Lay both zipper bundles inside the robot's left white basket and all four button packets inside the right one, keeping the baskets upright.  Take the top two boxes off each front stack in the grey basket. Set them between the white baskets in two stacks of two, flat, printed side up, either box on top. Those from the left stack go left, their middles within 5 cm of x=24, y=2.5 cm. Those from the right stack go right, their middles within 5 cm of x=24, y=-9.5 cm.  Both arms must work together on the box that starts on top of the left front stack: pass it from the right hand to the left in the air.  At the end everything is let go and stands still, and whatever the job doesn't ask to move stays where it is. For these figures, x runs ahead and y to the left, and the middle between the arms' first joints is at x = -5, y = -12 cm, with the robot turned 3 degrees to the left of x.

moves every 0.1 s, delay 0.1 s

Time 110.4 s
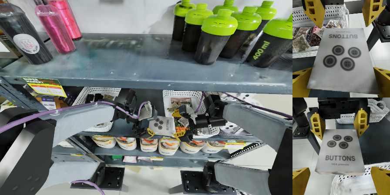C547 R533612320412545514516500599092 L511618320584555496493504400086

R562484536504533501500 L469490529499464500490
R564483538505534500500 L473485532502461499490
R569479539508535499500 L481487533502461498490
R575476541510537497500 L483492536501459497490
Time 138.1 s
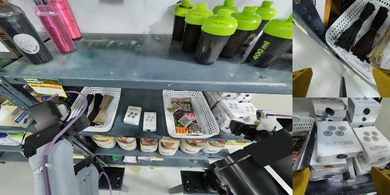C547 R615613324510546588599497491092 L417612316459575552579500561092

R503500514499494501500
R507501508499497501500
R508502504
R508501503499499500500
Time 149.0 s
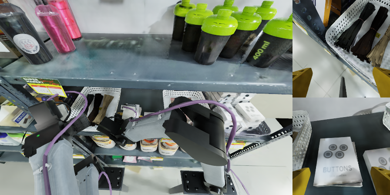C547 R481626342509547588599506486092 L417612316459575552579500561092

hold
hold
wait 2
R510500501491493495500
R521499503481486491500
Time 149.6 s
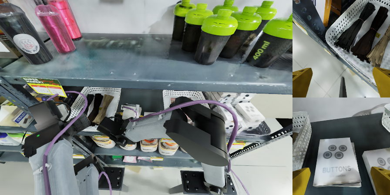C547 R481626341509547588599505487092 L417612316459575552579500561092

R540491508476480489500
R552484516474477489500
R559486516477474491500
R557491512479470493500
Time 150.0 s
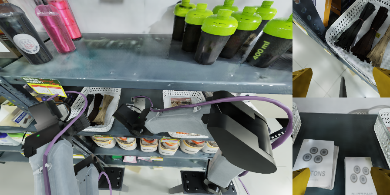C547 R497620345504561579600495499092 L417612316459575552579500561092

R554499506482470499500
R551501505485470505500
R551500504490473510500
R551498505494475514500
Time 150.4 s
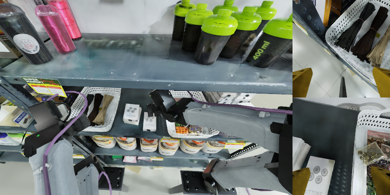C547 R523618349494573568598493516092 L417612316459575552579500561092

R550493505501477514500
R550488506507478513500
R549483506514479510500
R550477507519480507500
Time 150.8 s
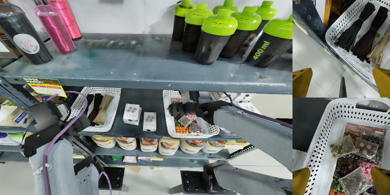C547 R550619349484576563597501523092 L417612316459575552579500561092

R552472508524483504500
R555469509527485501500
R557467507528489501500
R558465506528492500500
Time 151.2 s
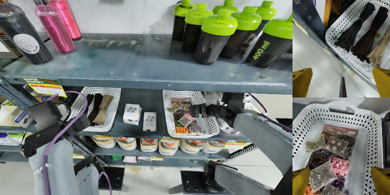C547 R574616347483567572597500523092 L417612316459575552579500561092

R559466503527495501500
R561468501526497503500
R565468499526499503500
R569464498527499502500
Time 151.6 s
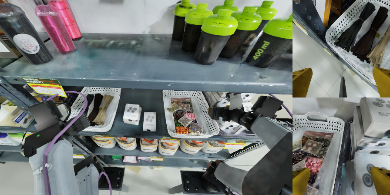C547 R597613343489555583599500513092 L417612316459575552579500561092

R572463497528499498500
R574466494527498494500
R568480492522496490500
R564492492517495487500
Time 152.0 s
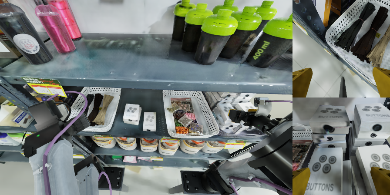C547 R622611338498542591600502501092 L417612316459575552579500561092

R552495496513494489500
R543495499511494492500
R526489503511493494500
R514486504510493495500
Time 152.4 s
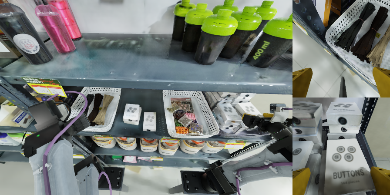C547 R638614335502538592600497499092 L417612316459575552579500561092

R505486504510493496500
R504486504509494496500
R505486504509494497500
R505487504509494497500
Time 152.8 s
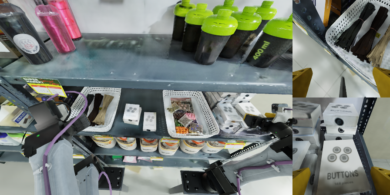C547 R639614335502537593600495500092 L417612316459575552579500561092

R504488503508495498500
R501491502506495499500
R497493502504496500500
R497496502503497500500
